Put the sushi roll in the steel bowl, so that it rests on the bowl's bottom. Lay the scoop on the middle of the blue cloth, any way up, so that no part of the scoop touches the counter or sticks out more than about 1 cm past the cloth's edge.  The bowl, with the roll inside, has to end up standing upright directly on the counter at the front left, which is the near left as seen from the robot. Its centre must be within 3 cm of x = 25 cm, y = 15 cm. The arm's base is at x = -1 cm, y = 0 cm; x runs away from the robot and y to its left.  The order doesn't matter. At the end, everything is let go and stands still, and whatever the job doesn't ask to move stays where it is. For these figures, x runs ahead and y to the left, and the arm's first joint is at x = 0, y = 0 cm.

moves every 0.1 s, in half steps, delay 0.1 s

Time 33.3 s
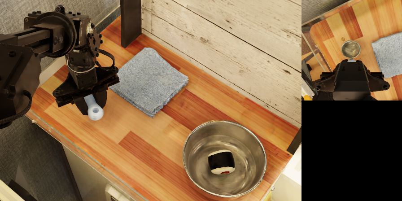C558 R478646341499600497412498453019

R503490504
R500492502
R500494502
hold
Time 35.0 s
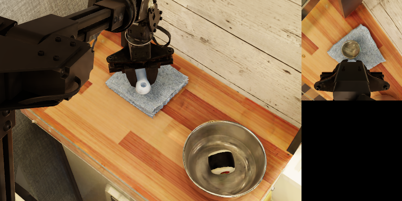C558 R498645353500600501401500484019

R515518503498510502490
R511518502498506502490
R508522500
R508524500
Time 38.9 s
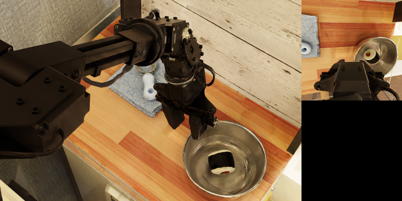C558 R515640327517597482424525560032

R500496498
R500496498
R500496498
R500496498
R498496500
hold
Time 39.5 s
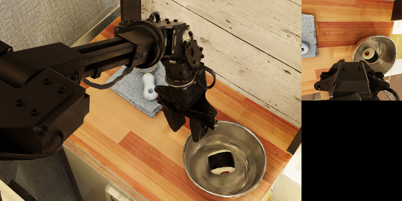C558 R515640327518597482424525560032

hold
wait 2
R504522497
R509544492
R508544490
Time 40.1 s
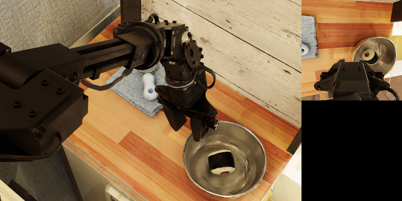C558 R515641327520597484424525560032

R504540489
R503530493
R503522493
R501516496498500502467
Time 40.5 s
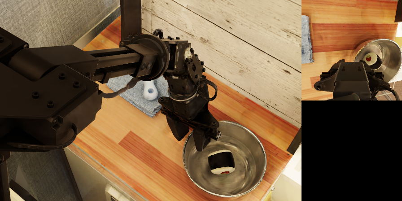C558 R517646326520597484424525560032

R501510496498500502467
R499508496498502502481
R500508498
R500508498
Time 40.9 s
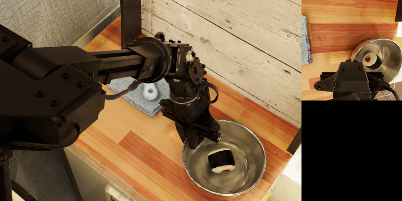C558 R517647326520597485425525561004

R499508496
R500488502
R501470506
R504458507
R503450505
R504462507
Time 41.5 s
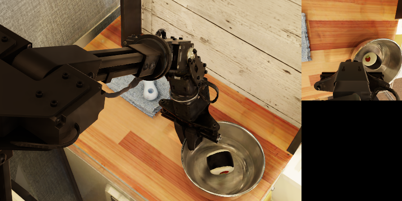C558 R516644325517597481424525560004

R503476505
R501484506
R501486504
R503486504
R501486504
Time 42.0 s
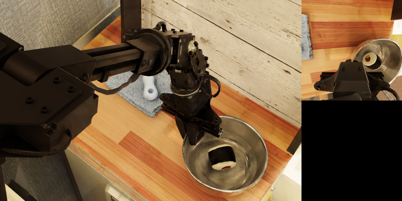C558 R517642325518597482425525561004

R501490506
R500496502
hold
hold
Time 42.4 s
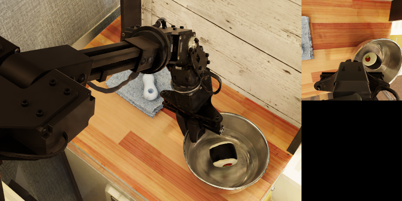C558 R517641326518597482425525561004

hold
R477504515500514500496
R455508532500530500496
R443510540498534500496
R440508545498532500496
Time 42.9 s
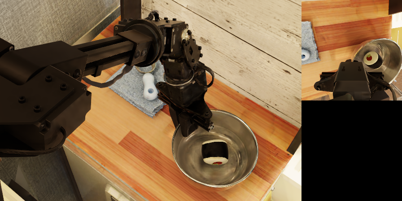C558 R511640330516597481438525574004

R439510541498532500496
R441510541496532501496
R439510541496532503496
R441510541498534502496
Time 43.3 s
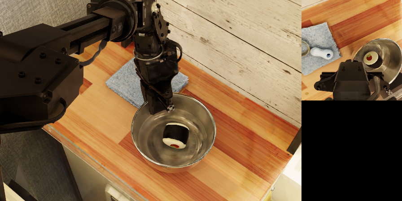C558 R502640337512597478457525587004

R441510539498534500496
R441510539496532501496
R440512537496532501496
R440514537496534501496
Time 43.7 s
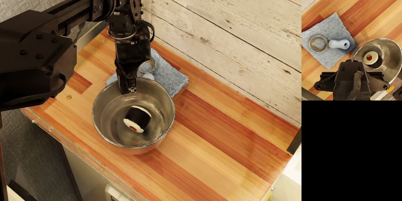C558 R491640345505597476482525595004

R442516535496532501496
R451518531498526500496
R462518522496520501496
R471518516496516501496
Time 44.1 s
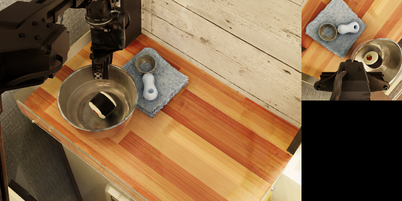C558 R482641352499597475503525597004

R476520513496514501496
R480520510496512501496
R481520508496510501496
R485518505498508500496
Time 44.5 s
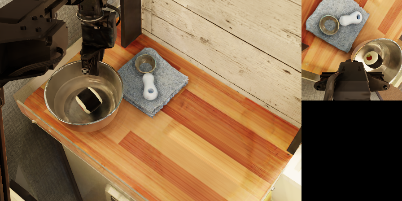C558 R478643355497597475513525596004

R488518502
R493522504
R495524503
R492522502
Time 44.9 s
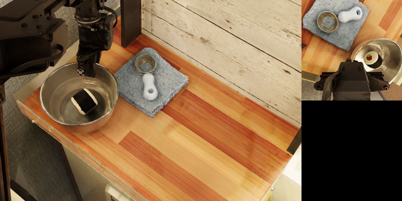C558 R476646355496596473515527595004

R495514503498500500522
R495510503500500500522
R494510501500500500516
R496512499
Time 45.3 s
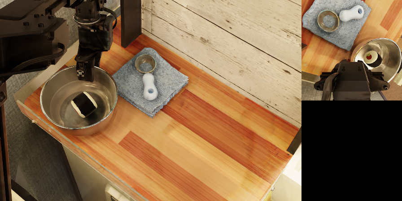C558 R476646355496596473515527595024

R496510499
R498508498
R498508498
R498506498
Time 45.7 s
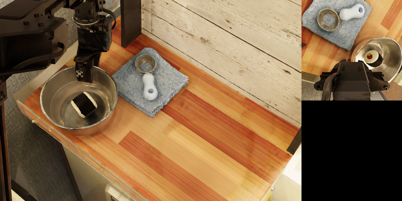C558 R476647356496596473515527595025

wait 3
R501476504
R502454508
R504440511
R504438511
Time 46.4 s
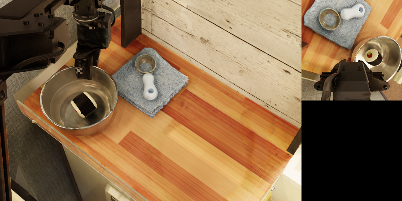C558 R476644356495596472515528595025

R507438496502500500525
R510442480502500500525
R512444467502500500520
R515448462502500500508
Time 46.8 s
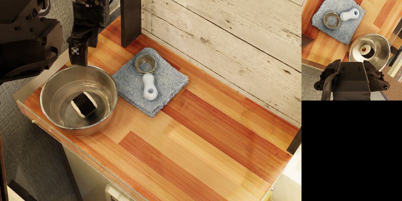C558 R476634357496597474515526595050

R510468471
R509482486
R506492491
R507494493
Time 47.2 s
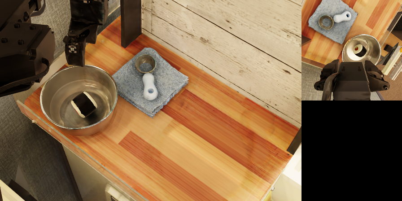C558 R476629353496597475515525596055

R507494493
R507494493
R505494495
R504496497
hold
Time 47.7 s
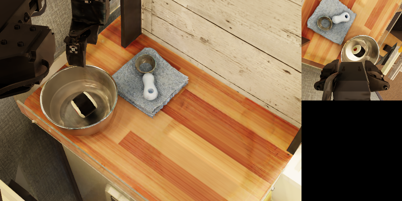C558 R477629353495597475515526596055

hold
hold
hold
hold
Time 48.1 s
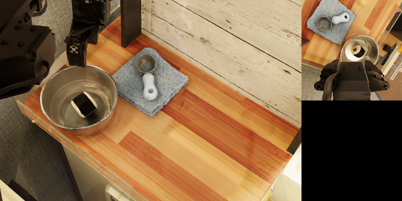C558 R477628352495597475515526595055

hold
hold
hold
hold
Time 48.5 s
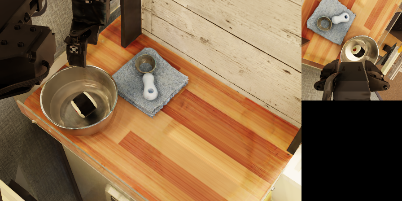C558 R477628352495597474515526595055

hold
hold
hold
hold
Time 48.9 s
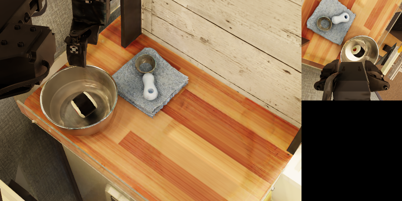C558 R477628352495597474515526595055

done
